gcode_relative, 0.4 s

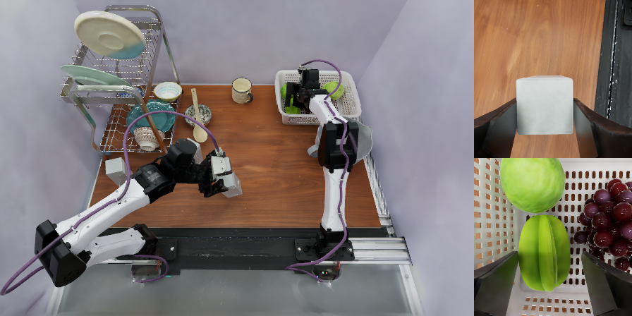R 614 -263 72, 70 4 -71, 1 -100 -6, 74. L 179 40 212, 20 -84 -51, -98 -18 -10, 57. Camera -160 5 965, 48 -1 -88, 0 -100 1

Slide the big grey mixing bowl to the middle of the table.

T1 G91 G1 X-22.9 Y-6.8 Z36.0 A-0.7 B2.4 C2.4 S74.0
T2 G91 G1 X0.0 Y0.0 Z0.0 A0.0 B0.0 C0.0 S16.3
